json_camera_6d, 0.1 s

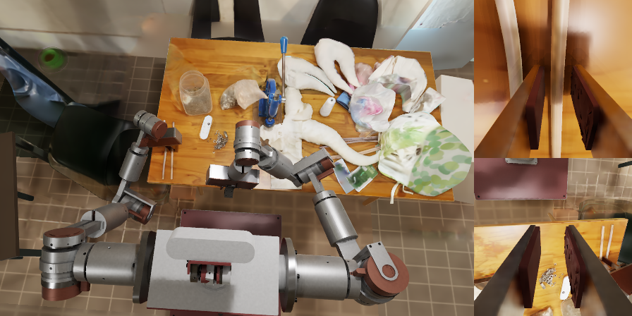R -42 98 1053, -23 32 92, -97 -12 -20, 16. L -296 -48 1380, 16 31 94, 99 -9 -14, 18. Camera 1312, 0 -32 -95
{"right": {"position": [-0.042, 0.098, 1.053], "rotation": [-0.050, 0.938, -0.342, -0.972, -0.123, -0.198], "gripper": 0.016}, "left": {"position": [-0.296, -0.048, 1.380], "rotation": [-0.040, -0.947, 0.319, 0.987, -0.088, -0.137], "gripper": 0.018}}

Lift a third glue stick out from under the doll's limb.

{"right": {"position": [-0.042, 0.098, 1.053], "rotation": [-0.050, 0.938, -0.344, -0.973, -0.124, -0.196], "gripper": 0.016}, "left": {"position": [-0.296, -0.051, 1.371], "rotation": [-0.040, -0.947, 0.319, 0.987, -0.088, -0.137], "gripper": 0.016}}
